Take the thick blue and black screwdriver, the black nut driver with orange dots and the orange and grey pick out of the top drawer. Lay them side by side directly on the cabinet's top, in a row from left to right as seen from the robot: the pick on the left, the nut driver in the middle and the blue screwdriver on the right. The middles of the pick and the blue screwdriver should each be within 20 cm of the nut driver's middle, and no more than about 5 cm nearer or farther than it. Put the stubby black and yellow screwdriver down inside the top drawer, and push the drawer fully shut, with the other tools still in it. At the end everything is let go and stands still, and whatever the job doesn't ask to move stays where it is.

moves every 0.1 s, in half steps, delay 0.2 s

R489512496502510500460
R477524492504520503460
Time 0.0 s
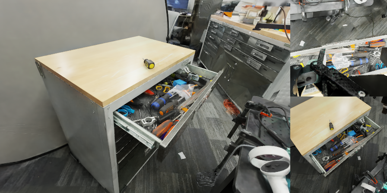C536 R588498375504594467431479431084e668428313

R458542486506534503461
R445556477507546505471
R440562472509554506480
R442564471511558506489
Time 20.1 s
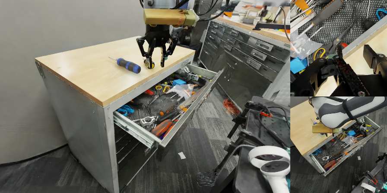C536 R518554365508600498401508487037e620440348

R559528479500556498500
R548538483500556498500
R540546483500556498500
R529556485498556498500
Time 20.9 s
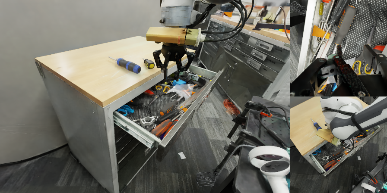C536 R530565360511599495410512541037e623437343

R496556491496532499500
R495548495498528500500
R494542497500524500500
R494538497500520500500
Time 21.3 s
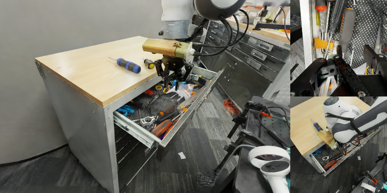C536 R531573359511599492419513557037e620439346

R494536497500516500500
R494528497500510500500
R494528499500510500500
R494528499500512500500
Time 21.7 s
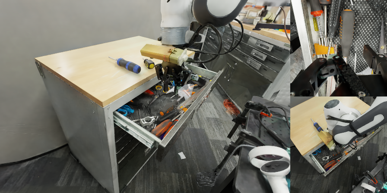C536 R531576359511599491425514564037e619441347

R494530499500514500500
R494526499500510502500
R494520499
R494516501
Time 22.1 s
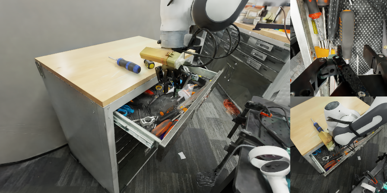C536 R531579358511599491429514569037e618441348

R496512501
R496512499
R496512499
R496512499
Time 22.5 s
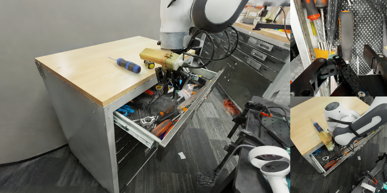C536 R531579359510599490429514569037e617442349

R498508500
R498504500
hold
hold
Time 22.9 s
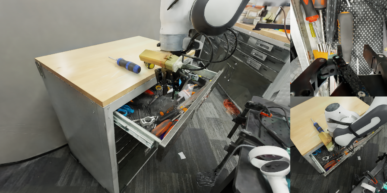C536 R531581358510599490429514569037e616442349

hold
R501518496500496500500
R503534494500494500500
R503536493500494500500
R506540491498494500500
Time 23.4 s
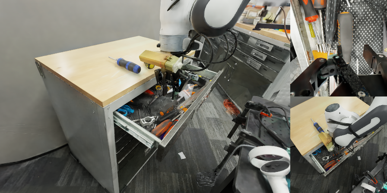C536 R530582358510599491428513569037e616443350

R504538491498494500500
R503534493498494500500
R503526494
R501522496
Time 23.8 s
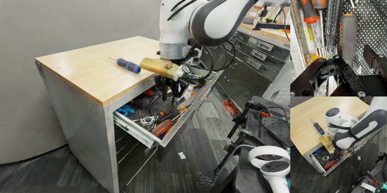C536 R531588357510599491426514566037e614445351

R500518500
R498518500
R498518502
R496520501
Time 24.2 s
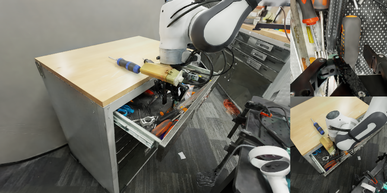C536 R532591357511599490426514565037e612447353

R495516503
R493510503
R493504503
R493502503
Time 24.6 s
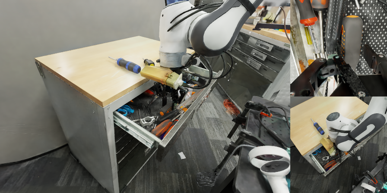C536 R532593357511599490426514565037e611448353

R494500501
R494500501
R494500501
R496500501
hold
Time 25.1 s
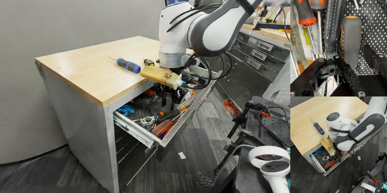C536 R531593357510599490426514565037e611448353

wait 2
R498500502500498500463
R498500502500498500463
R498502502500498500465
R499502506500500500472
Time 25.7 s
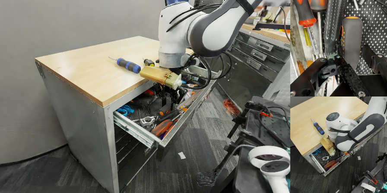C536 R531593356511599490425515565028e611448353

R501500504500500500472
R501500504500500500472
R501500504
R501500504
R501500504
hold
R498492498497500507490
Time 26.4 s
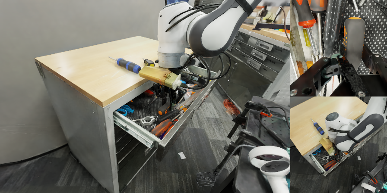C536 R531593357511599491425514565028e610449354

R493484493493500513490
R478470476488500520490
R468458455485498524490
R461440440486494522490
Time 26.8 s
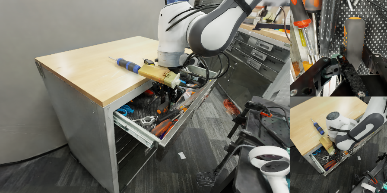C536 R528593358506599490425511566028e611449354

R458426433490488520490
R467400447498474512490
R478378463503462507490
R488360477508452500490
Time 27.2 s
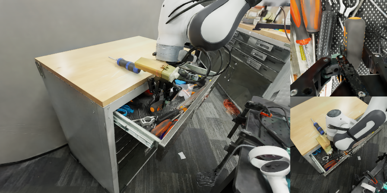C536 R520586351496599485422507562028e613447354

R493350484511448496490
R497358485511450496490
R499370484509452494490
R510412481505466495490
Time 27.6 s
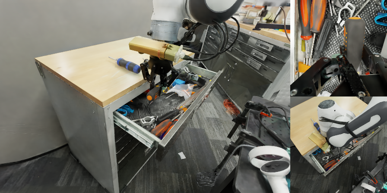C536 R515567350498600490410503543028e617442348

R516448483501480496490e519478465
R520476481497488495490
R520490481495492495490
R520492481495494495490
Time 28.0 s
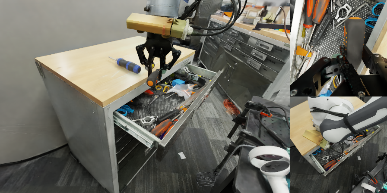C536 R513557350500600494405502531028e620438344

R516490481496496497490
R514490482
R510490488
R512492492
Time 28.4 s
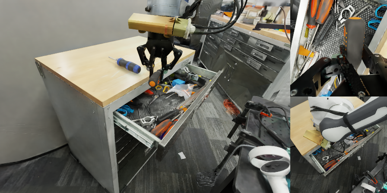C536 R514557349501600492405504530028e620438343

R509496498
R506500501
R504502503
R500504502
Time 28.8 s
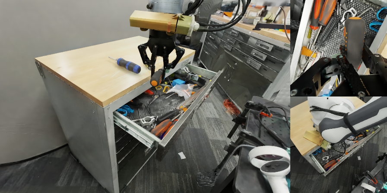C536 R516556348502600492404504529028e621437342

R498504502
R497502504
R496502501
R496502501
R496502501
R496502501
R496502499
R485496505502488500490
R471492511504478499490
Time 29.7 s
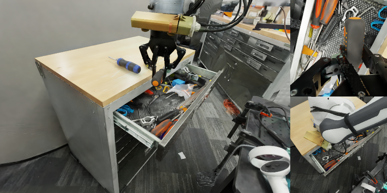C536 R516556348502600493404504529028e621437341

R458486518508464500490
R447484523513456498490
R440486525513450496490
R438490527511448494490
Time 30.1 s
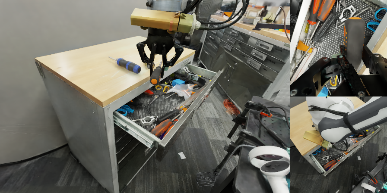C536 R513554350501600496401502516028e620438342

R435496530509448496490
R433500532507448495490
R433506532503446496490
R433510532501446496490
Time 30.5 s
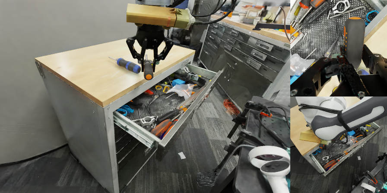C536 R505551353502600502400502490028e615442346

R431514532498446498490
R431514534498446498490
R431514532498446498490
R431514532498446498490
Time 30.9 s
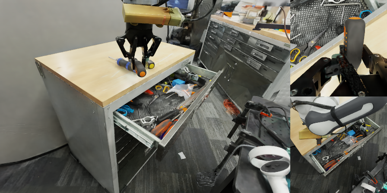C536 R497552357500600502407501464028e610447350

R431514530498446498490
R429514529498446498490e441568519
R431516530498448498490e442570516
R433518530500450498490
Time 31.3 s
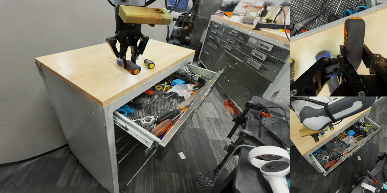C536 R489553361499600500420500440028e604454354

R450516525502464498490
R461526521502476498490
R474530518503484496490
R481532517505488497490
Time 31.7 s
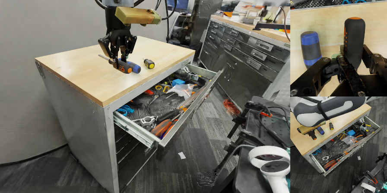C536 R482555363498600498434498425028e599461356

R483532515505490497490
R485524513505492497490
R487522514505494497490
R489520514505496497490
